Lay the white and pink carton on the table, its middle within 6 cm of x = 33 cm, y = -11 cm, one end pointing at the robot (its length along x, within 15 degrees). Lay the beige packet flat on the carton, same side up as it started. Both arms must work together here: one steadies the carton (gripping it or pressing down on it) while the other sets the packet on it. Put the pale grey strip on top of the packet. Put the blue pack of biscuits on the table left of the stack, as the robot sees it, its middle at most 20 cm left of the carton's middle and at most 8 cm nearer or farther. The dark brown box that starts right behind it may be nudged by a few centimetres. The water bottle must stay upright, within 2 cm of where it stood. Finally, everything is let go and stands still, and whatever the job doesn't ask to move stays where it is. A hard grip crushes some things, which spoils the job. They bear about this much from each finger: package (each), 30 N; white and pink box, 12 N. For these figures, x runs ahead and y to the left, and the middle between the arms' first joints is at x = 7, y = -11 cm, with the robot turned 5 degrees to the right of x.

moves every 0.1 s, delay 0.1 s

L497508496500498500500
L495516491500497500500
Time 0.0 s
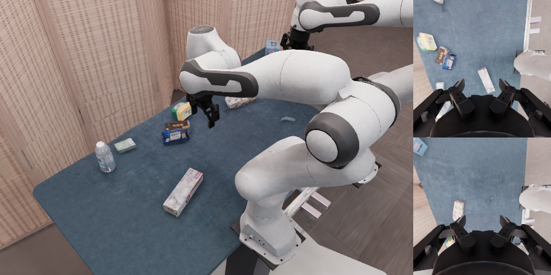C547 R591695541497600499562501421085e668611450 L498698456501600496564497423085e574612368

L488536480501492500500
L482554470501488501500
L477570461501484501500
L475579456500483501500
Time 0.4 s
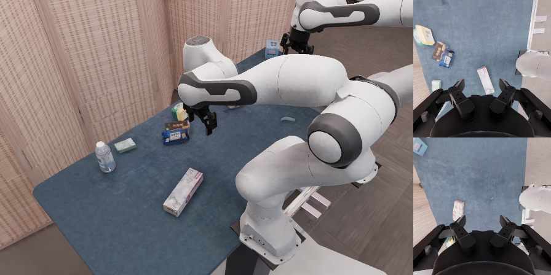C547 R591695541497600499562501421085e668611450 L494709450501600499571498429085e574611370

L475582454500482501500
L475583455500482501500
L475580457499482500500
L476578458499483500500
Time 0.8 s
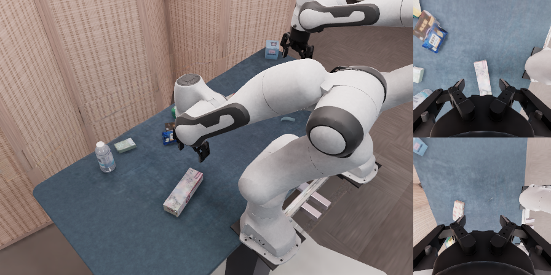C547 R591695541497600499562501421085e668611450 L487732437500600501582501443085e569608378

L480564467498486499500
L485552474498489499500
L490533485498494499500
L494520492498497500500
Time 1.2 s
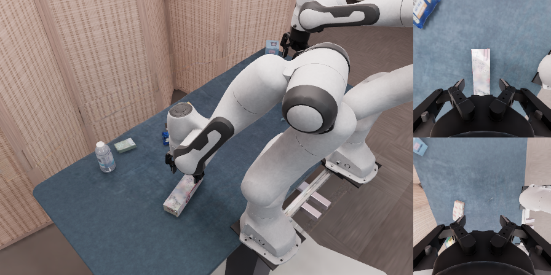C547 R591695541497600499562501421085e668611450 L483747429501600502588500453085e557604387

L496510496
L495505497
L495503497
L496503497
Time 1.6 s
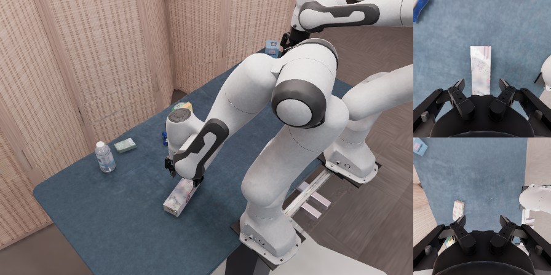C547 R591695541497600499562501421085e668611450 L482749428500600501588500453085e553604390

L497503497
L498503498
L499502499
hold
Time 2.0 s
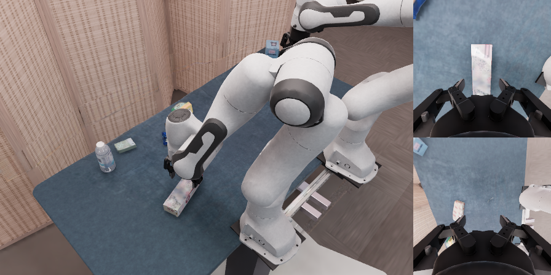C547 R591695541497600499562501421085e668611450 L482750428500600500589500454085e552603390

hold
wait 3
L501504501
L501508501
L501517501500501500500
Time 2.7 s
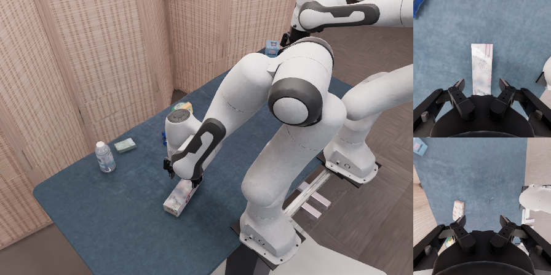C547 R591695541497600499562501421085e668611450 L481750428500600500589500454085e550603392

L502524501
L503529500500502499500
L504532500
L504531501
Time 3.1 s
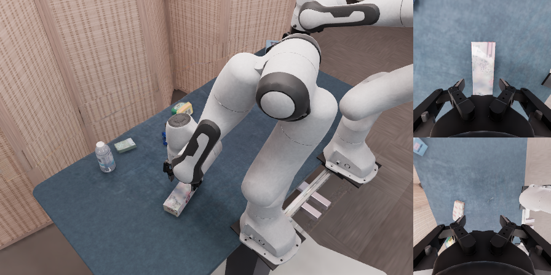C547 R591695541497600499562501421085e668611450 L481756428499600500589501454085e543604396

L504529502
L502523502
L501517502
L499510502
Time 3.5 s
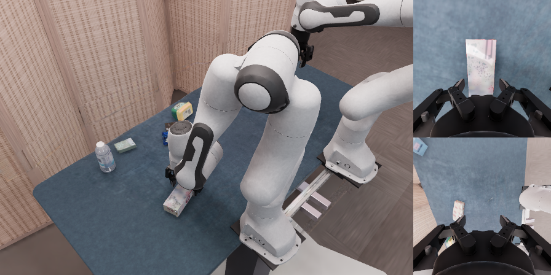C547 R591695541497600499562501421085e668611450 L482763428500600500589500454085e535605402

L499505502
L499502502
L499501502
L500500502
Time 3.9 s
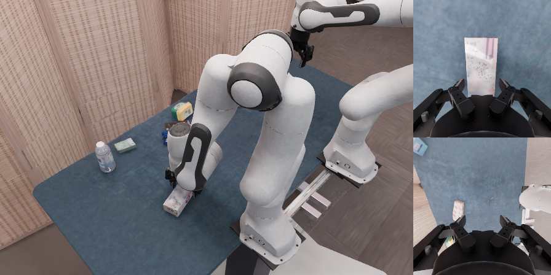C547 R591695541497600499562501421085e668611450 L482764428500600500589500454085e532606404

L500500502
hold
hold
hold
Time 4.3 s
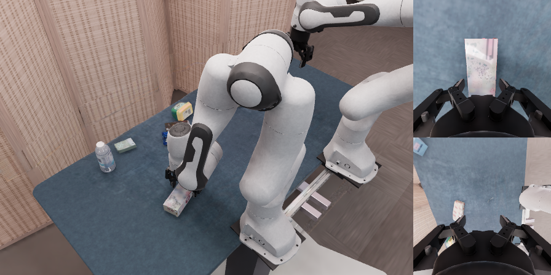C547 R591695541497600499562501421085e668611450 L482764428500600500588500453085e532606404

hold
hold
hold
R494507503500501500500 L500500500500500500476
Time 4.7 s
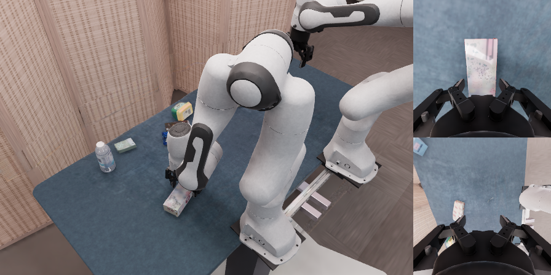C547 R591695541497600499562501421085e668611451 L482764428500600500588500452085e532606404

R489514507500502500500 L500500500500500500476
R474532515500505499500 L500500500500500500480
R461550522499508499500 L500500500500500500489
R449566527498510498500 L502500502500497500500
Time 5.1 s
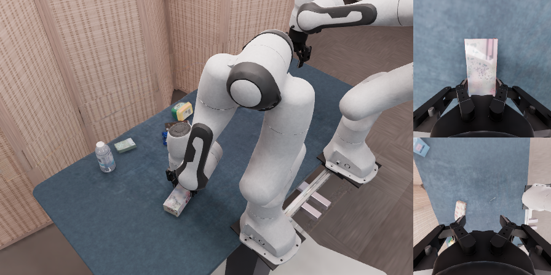C547 R587699545496600502559504419085e663609456 L482765428500600500588500452061e532606404

R443576530497511498500 L504500505500494500500
R440578533497511497500 L509500511500484500500
R437577536497511497500 L514500518500476500500
R436576537497512498500 L519500524500469500500
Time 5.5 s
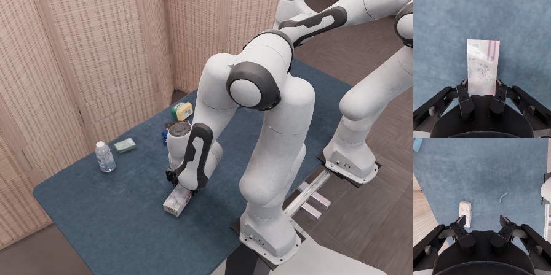C547 R572719552498600502551503414085e647604474 L482765429500600500593500462061e533606405

R436576539497512498500 L523500528500465500500
R439574539498511498500 L526500528500463500500
R441572538499510498500 L526500528500462500500
R452558531499508498500 L526499527500461500500
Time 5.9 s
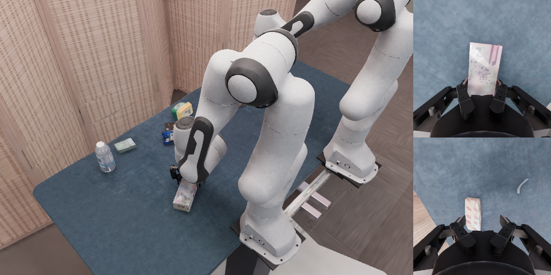C547 R556738562499600500541501409085e628607494 L488765438500600500600500495061e534606407

R463544523499506498500 L526499526500461500500
R476527516500504499500 L527499525500463500500
R486514511 L528499525500465500500
R492506507 L533499524500473500500
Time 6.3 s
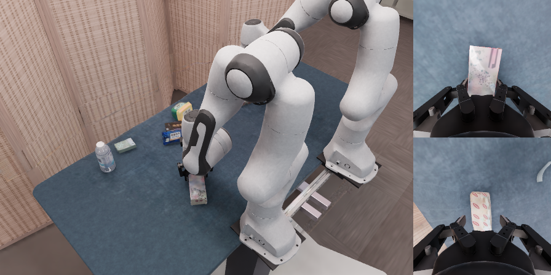C547 R548749566500600499537499407085e618613505 L494765446500600500595500531061e536606409

R495504505 L537499523500479500500
R497504503 L541499522500486500500
R498504503 L543498522500490500500
R498505502 L544498521500492501500
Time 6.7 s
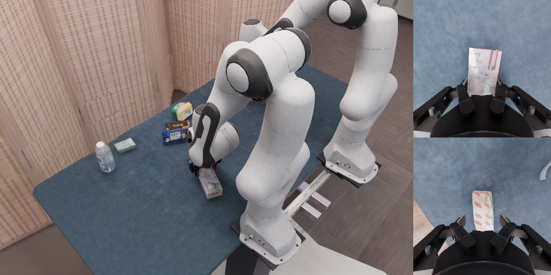C547 R547749567500600499536500407085e617614506 L504765454501600500589499545061e538606412

R498504502 L544497521500493501500
R498503501 L543496520500493501500
R499502501 L543496519500493501500
L542496519500493501500
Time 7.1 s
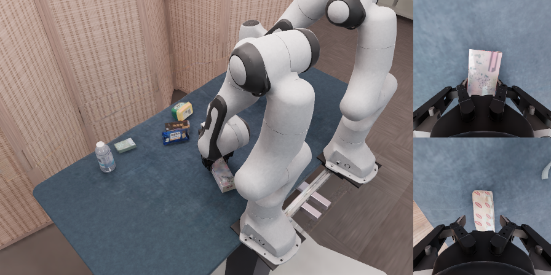C547 R547750567500600500536500407085e616614507 L517765461501600500587499549061e542606414

L541496520500492501500
L540496521500491501500
L540496523500489501500
L540497523500488501500
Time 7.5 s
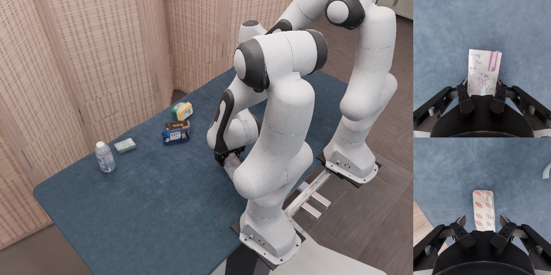C547 R547750568500600500536500407085e616615507 L529765468501600501584499554061e545606416

L540498523499488501500
L540500523499488500500
L539501523498488500500
L538501521498488500500
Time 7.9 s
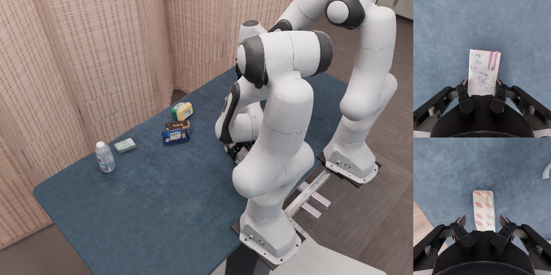C547 R547750568500600500536500407085e616615507 L541764476500600502578498563061e547606418

L537501521497489500500
L529501516497491501500
L522501512497492501500
L511501505497494501500
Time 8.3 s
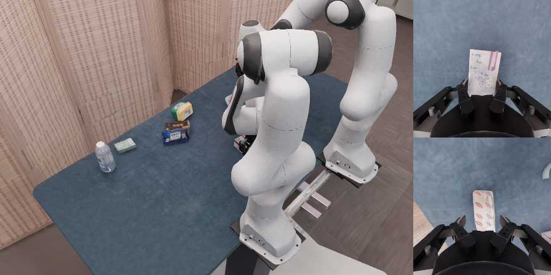C547 R547750568500600500536500407085e616615507 L551764482501600502572498569061e548607421

L504500501497496501500
L499500498498497501500
L498499497498498502500
L498499497498498502500
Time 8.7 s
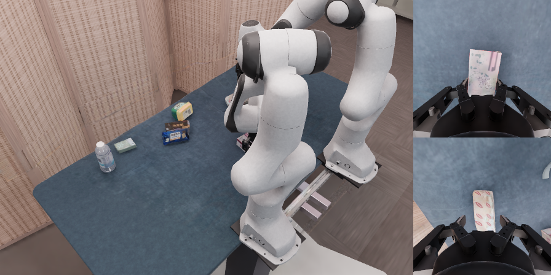C547 R547750568500600500536500407085e616615507 L552765483502600502571498570061e547608423

L498499497498498502500
L498499497
L497499498
L497499499
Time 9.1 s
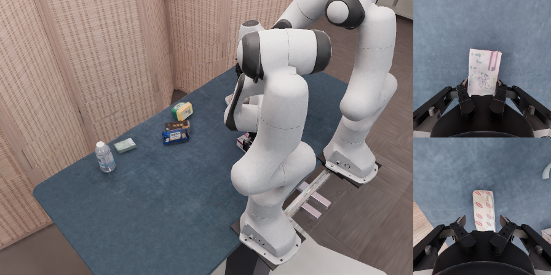C547 R547750568500600500536500407085e616615507 L553765482500600500570499571061e547608423

L497499499
L498499499
L498499499
hold
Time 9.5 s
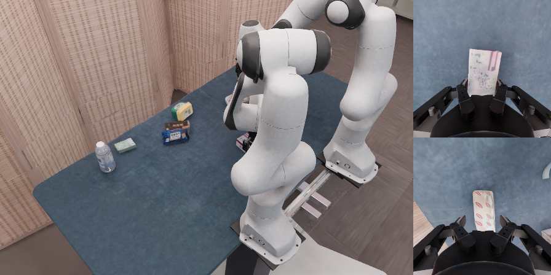C547 R547750568500600500536500407085e616615507 L552765482500600500570500572061e547608422

hold
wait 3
R500504498 L500499500500501500517
R500509498500498500500 L501499500500501500517
R499519496500497500500 L501499500500501500514
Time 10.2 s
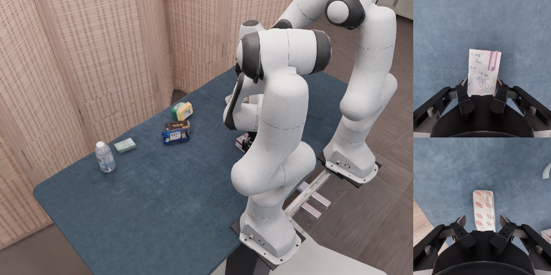C547 R547750567500600500536500407085e616615507 L552765482500600500570500572073e547608422

R497528496500495500500 L501499500500501500505
R496535497499496500500 L500497499
R496538499499496500500 L500495499
R496537501 L500485499
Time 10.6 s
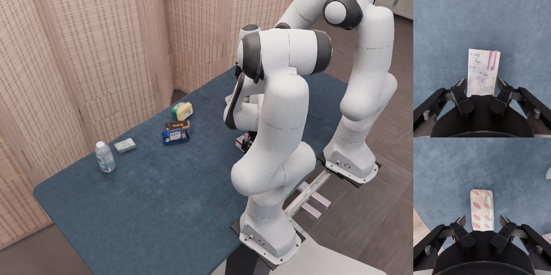C547 R547756565501600500539500408085e614616509 L552764482499600500570501571078e548607420

R497534503 L500476499
R496527504 L497467502
R495520505 L494460505
R495514505 L488461512
